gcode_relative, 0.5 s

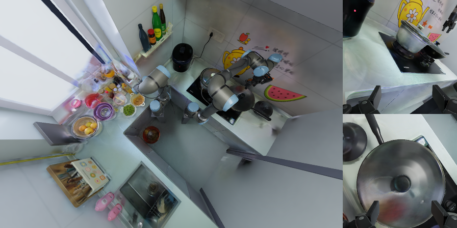R 190 -756 331, -25 -9 -97, -36 93 1, 88. L 314 93 137, 13 -95 -27, -77 -27 58, 87. Camera -342 -3 1220, 25 3 -97, 4 -100 -2

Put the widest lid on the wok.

T1 G91 G1 X0.2 Y-0.1 Z1.5 A-0.2 B-0.5 C0.4 S87.6
T2 G91 G1 X0.0 Y0.0 Z0.0 A0.0 B0.0 C0.0 S86.8
